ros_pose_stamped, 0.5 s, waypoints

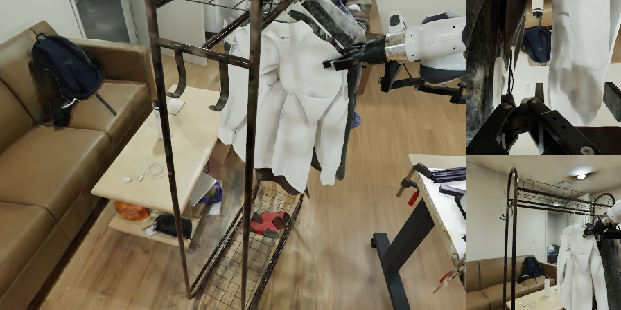R 607 -180 796, 76 -46 -46, 50 87 -3, 64. Camera 840 724 1256, 5 -71 -70, -100 -7 0
pose: {position: {x: 0.6067, y: -0.1803, z: 0.7959}, orientation: {x: 0.213, y: 0.826, z: -0.148, w: 0.501}}
gripper: {position: 0.0641}

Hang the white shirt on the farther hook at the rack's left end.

pose: {position: {x: 0.6167, y: -0.1808, z: 0.7956}, orientation: {x: 0.211, y: 0.824, z: -0.133, w: 0.509}}
gripper: {position: 0.0596}
